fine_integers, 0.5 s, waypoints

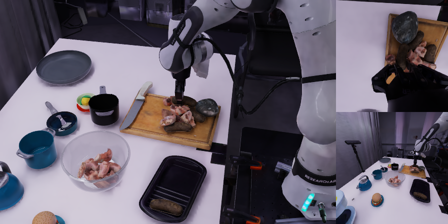R 432 -373 73, -1 0 -100, -5 100 0, 30. Camera 260 712 970, 15 -74 -66, -98 -20 0
43182,-37320,7325,858,-31286,-54,3049

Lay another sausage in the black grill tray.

43182,-37320,8725,960,-31340,44,78
